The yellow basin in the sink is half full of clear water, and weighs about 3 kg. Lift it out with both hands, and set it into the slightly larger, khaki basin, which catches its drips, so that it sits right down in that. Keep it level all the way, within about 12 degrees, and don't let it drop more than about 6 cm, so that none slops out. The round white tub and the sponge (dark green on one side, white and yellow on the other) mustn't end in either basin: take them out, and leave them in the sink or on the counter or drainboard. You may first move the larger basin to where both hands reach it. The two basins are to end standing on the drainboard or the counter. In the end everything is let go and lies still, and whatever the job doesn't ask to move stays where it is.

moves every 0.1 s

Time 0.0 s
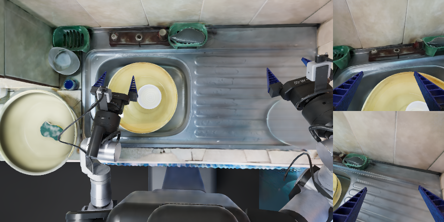C586 R575672289478557579596500527104e602674193 L441708289514530594599502484104e426697159

L486495496497497497500
L473489493494493494500
L478489495497494496500
L479489495497495496493e478493500
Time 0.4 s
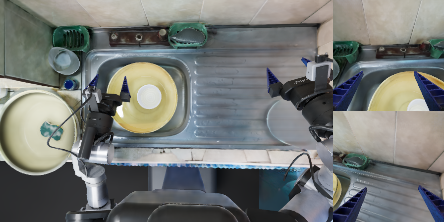C586 R575672289478557579596500527104e602674193 L434705287510535593599495491102e424696160

L473489491494493493493e470491500
L478490493497495497500
L480491493497495496500
L473491489494493494500
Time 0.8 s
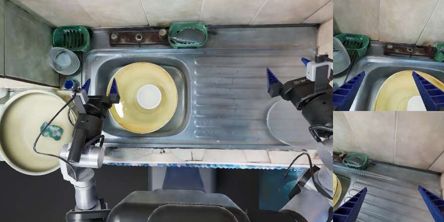C586 R575672289478557579596500527104e602674193 L426702284506540591599487499097e417694160

L478491493497495497500e484493500
L480490492497495496494e484492499
L474492486494493494494
L479492491497495497500
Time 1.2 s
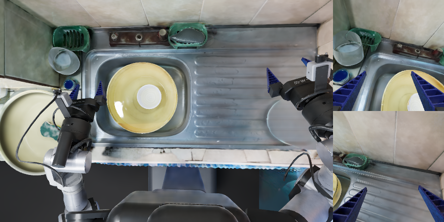C586 R575672289478557579596500527104e602674193 L415698280501546589597479510092e410691160

L479493490496495497500
L474493485494493494500
L467489482494491494493
L468490480494492493493
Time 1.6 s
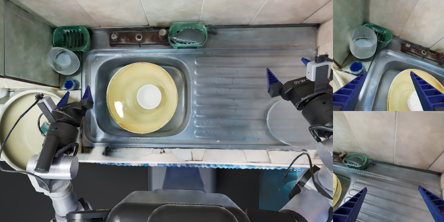C586 R575672289478557579596500527104e602674193 L407696274498553585594473519089e405688160

L469491479494492493493
L468493479493491494500
L469494477493491494495
L470494477493491493500
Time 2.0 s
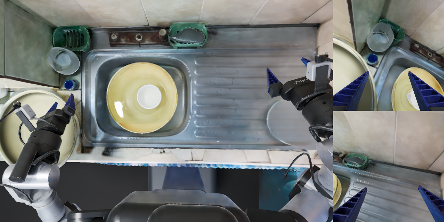C586 R575672289478557579596500527104e602674193 L395692266495561579588465532081e399683158

L470496475493491493494
L471496475494491494500
L472497473494491493495
L474497473493491493500
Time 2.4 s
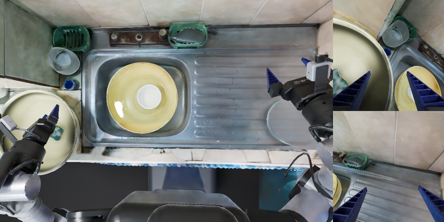C586 R575672289478557579596500527104e602674193 L384690254493569572578459547074e395678154

L474497472493491493495
L476498471493492493500
L476499470493491493494e492479481
L477499470493491493500e493476479
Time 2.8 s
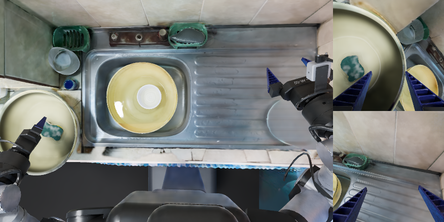C586 R575672289478557579596500527104e602674193 L375690243493577564568457560068e392672149

L477500469493491493495
L478501468493491493500
L480501468494492493495e498477479
L481501468494492493500e498472477
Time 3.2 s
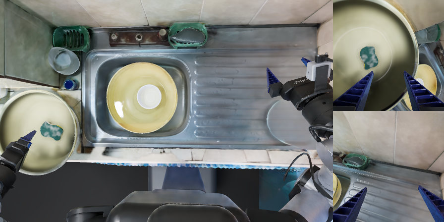C586 R575672289478557579596500527104e602674193 L368690232494582557557456569063e391665143

L480503466492491493495
L482503467493491493500
L484503467493491493495e502476483
L485503466493491493500e502472481
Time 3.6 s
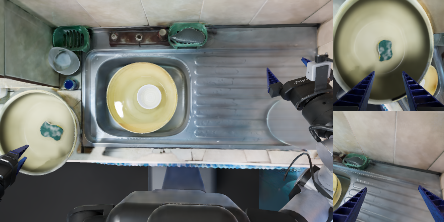C586 R575672289478557579596500527104e602674193 L361691217498588547542458581056e391655136

L484504465493491493495
L485504465493491493500
L491502479496495496500e501480491
L493501482497496496500e502477490
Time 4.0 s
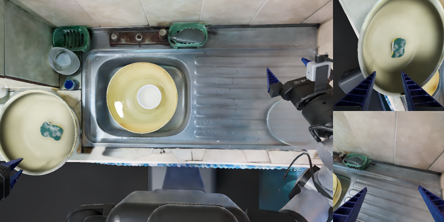C586 R575672289478557579596500527104e602674193 L357692207500591541532461586053e391648132

L492504478495495495500
L491504478495494496500
L496502487497497498500
L497502489498498498493e502484495
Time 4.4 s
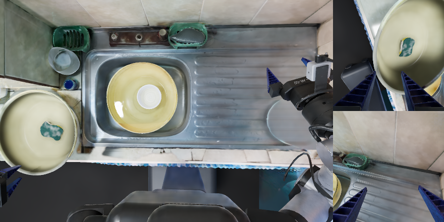C586 R575672289478557579596500527104e602674193 L354693200503593536525464590053e392644130

L497502489498498497493e501481495
L496503487497497497500
L497502490498497498500
L498502491498498499500
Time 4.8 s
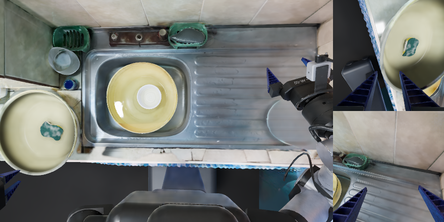C586 R575672289478557579596500527104e602674193 L353693196504594534521466592046e392639129

L498502491498498498500
L498502491498498498500e501487498
L498502492498498498500e501486498
L498501494
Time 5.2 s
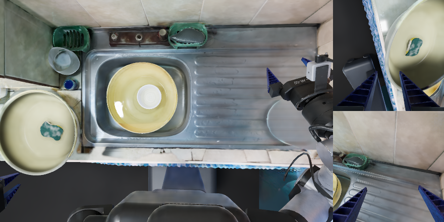C586 R575672289478557579596500527104e602674193 L352694194506595532518467593046e392636129

L499501497
hold
hold
L502515502499501500500
L503529505497502501500
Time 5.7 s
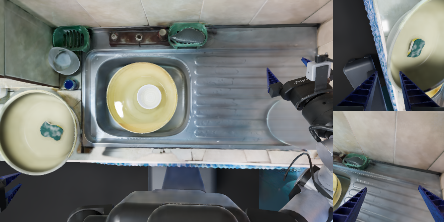C586 R575672289478557579596500527104e602674193 L352698194506595530518469593046e392636129

L505535509497503500500
L505534511
L504534511500501500495
L504532511500500500495
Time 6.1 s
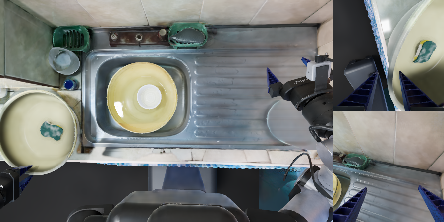C586 R575672289478557579596500527104e602674193 L353712197506596528520471594043e391641131

L504520507
L502507503500501500460
L500501501500500500460
L500500501500500500473
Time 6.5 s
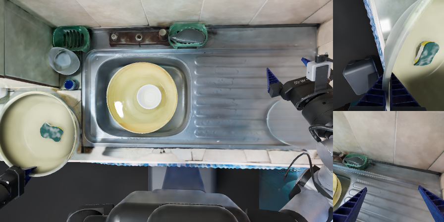C586 R575672289478557579596500527104e602674193 L354715198506596528520471594008e390643132

L500500501500500500492
hold
hold
hold
L500495501
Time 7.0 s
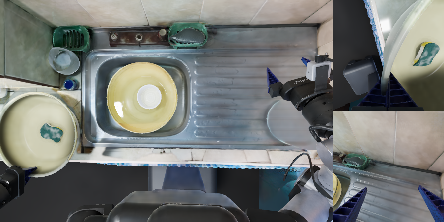C586 R575672289478557579596500527104e602674193 L354715198506596528520471594003e390643132

L500490500
L500482500
L500477500
L499474501
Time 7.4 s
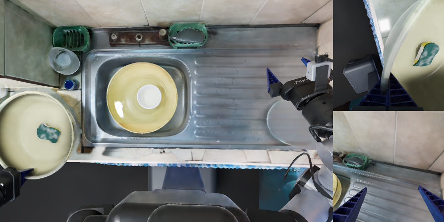C586 R575672289478557579596500527104e602674193 L354709199506596528520471594003e390641132

L499474500
L499484499
L499494499
L500499499
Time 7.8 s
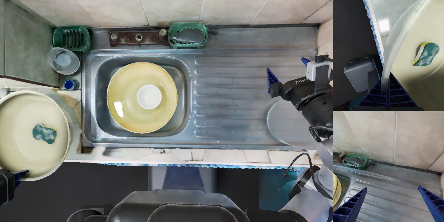C586 R575672289478557579596500527104e602674193 L354703199506596528520471594003e390638131

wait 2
L512499504503504499498
L524500508506508498498
L531500512508510498498
L532499515509510498498
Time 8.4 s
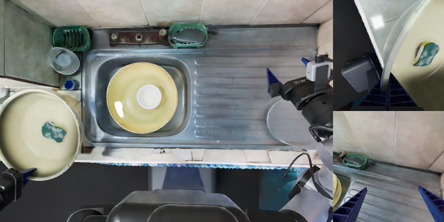C586 R575672289478557579596500527104e602674193 L363702202512593535529463588003e393641129

L533499517508511497498
L532500517507512497498
L533501517506512497498
L533500517505512498498
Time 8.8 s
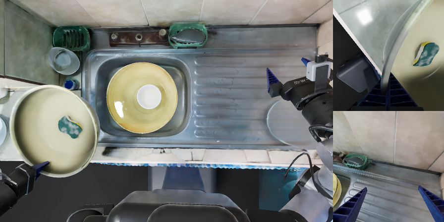C586 R575672289478557579596500527104e602674193 L376702208521589540541455579003e394645128

L532500519504512498498
L532500520504512498498
L531500520503513499498
L531500520501514499498
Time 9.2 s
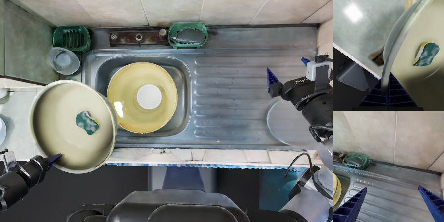C586 R575672289478557579596500527104e602674193 L387702214529587540552451570003e392647131

L531500521500515499498
L531499521501515499498
L531499521501516500498
L531500521500516500498
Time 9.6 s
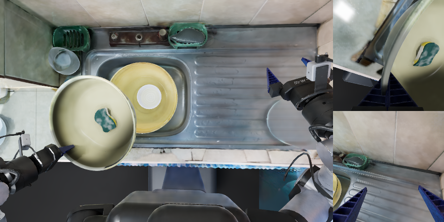C586 R575672289478557579596500527104e602674193 L401702224538587531567451555003e384646141

L530500521500516500498
L530500521501516499498
L530499521501516499498
L530499520500515500498
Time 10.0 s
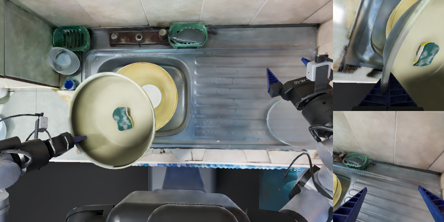C586 R575672289478557579596500527104e602674193 L413702232544587522578451539003e377644155

L529500520500512500498
L529500520500511499498e490496538
L530500520500509499498e492495538
L530499521500508500498
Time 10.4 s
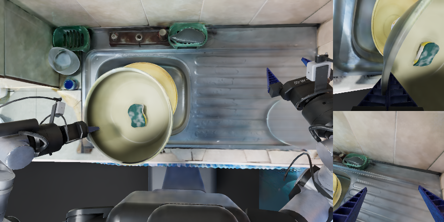C586 R575672289478557579596500527104e602674193 L425702240547587515583450527003e373641170

L530499519500507500498
L530499519500507500498
L531500518500506500498
L530499518501506500498
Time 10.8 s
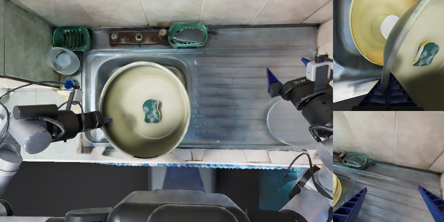C586 R575672289478557579596500527104e602674193 L437702247548587510585451519003e372635186

L531499517501506500498
L531499517501505500498
L533499515500504500498
L534498515500504501498
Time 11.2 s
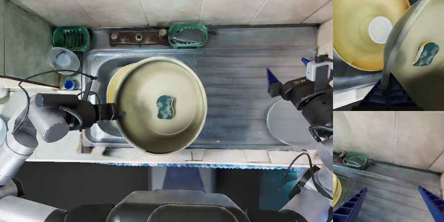C586 R575672289478557579596500527104e602674193 L449702253548587507586451514003e376641200

L535498514500504502498
L535498513501503502498
L534498512501503502498
L534498510500503502498
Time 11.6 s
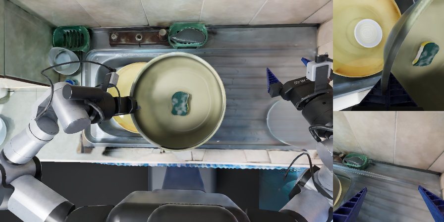C586 R575672289478557579596500527104e602674193 L461701257546589505588454511003e382648212

L535499509500502503498
L535499508500502503498
L536499507500502503498
L535499506500502504498
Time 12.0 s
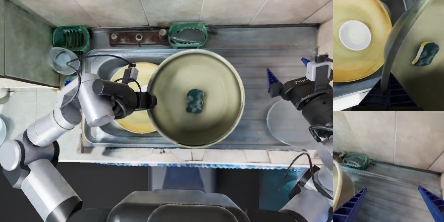C586 R575672289478557579596500527104e602674193 L477701260541591503591458509003e396652226

L535498504500502504498
L535498504500501505498
L536499503500501505498
L536499501501501505498
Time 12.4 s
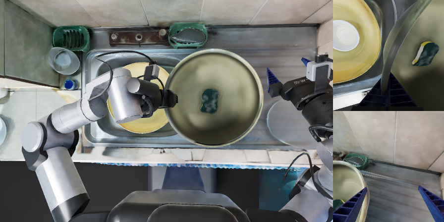C586 R575672289478557579596500527104e602674193 L492701261535594502593465508003e410652237

L535499500501501505498
L535499500500501505498
L534503499500500504498
L534506499e532491511
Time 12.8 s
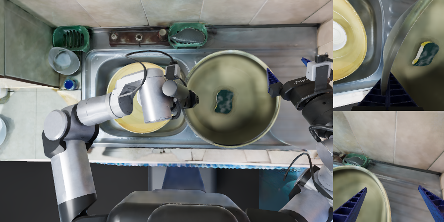C586 R575672289478557579596500527104e602674193 L504701261530595502595470508003e424651243

L533509497e529492508
L533509498
L533511497
L531510498
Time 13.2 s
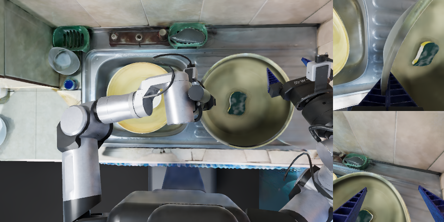C586 R575672289478557579596500527104e602674193 L518705259529596502595471508003e435650245

L520507499
L513509500
L511513501
L511513499
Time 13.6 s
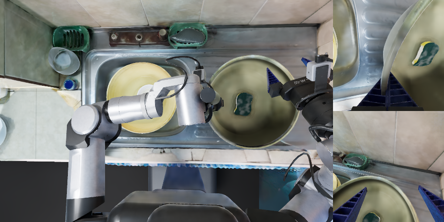C586 R575672289478557579596500527104e602674193 L525710258529596502595471507003e442652244

L508511500
L505508500
L503507500
L502508501
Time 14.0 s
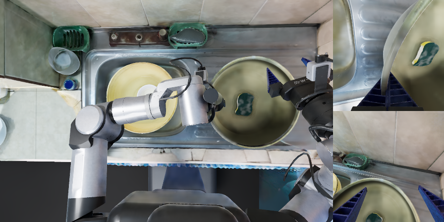C586 R575672289478557579596500527104e602674193 L526713258529596502595471508003e443653244

L502508501
L501508501
L501507500
L501504500500500501535
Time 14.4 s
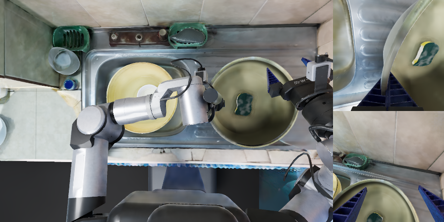C586 R575672289478557579596500527104e602674193 L527715258529596502595471508003e444654244

L502501500500500500535
L501500501501500500526
L500500501501500500507
hold
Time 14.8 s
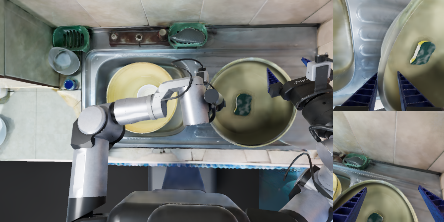C586 R575672289478557579596500527104e602674193 L527716258529596502595471508037e444654244

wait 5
R498505496498502500500 L496486499
R496510492495503500500 L491472499
R494512490494503499500 L491465500
R494512490494504499500e511488495 L485469501500502501500
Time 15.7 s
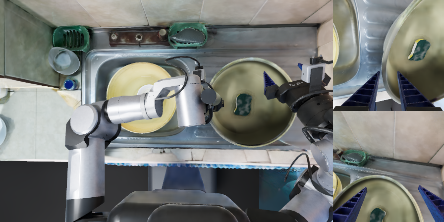C586 R574676286481562576598502522104e603674193 L523706258529596502596471507037e441650245

R492512489494504499500e513485495 L478472502501503503500
R495513490494503499500 L481480503501502502500
R495515489494504499495 L480494503501502503500
R494516487492505499495e510486499 L472506505501503504500
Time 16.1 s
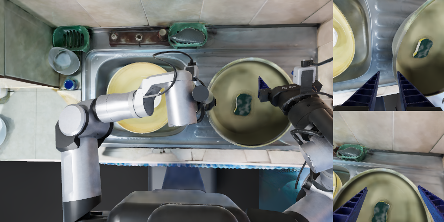C586 R571681281487569571599504515101e606670192 L514700260525597503597475504037e436646246

R491517485492505499494e513480501 L468513505501504505500e478496499
R492517486492505498500 L469518504500503505500e479496498
R491519485491505499500 L471518505501503505500
R491516487492505499500e508482508 L471518505501503505500
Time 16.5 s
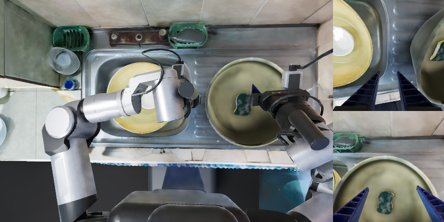C586 R569688276492577564600504507097e608665194 L503706262519598504598481499037e429645245

R491516487492505499500e510478507 L470519505501504505500
R492516486492504499500 L470519505501504504500
R491517485492505499495 L470518505500503504500
R491516486492505499495e502486513 L470518505500503505500
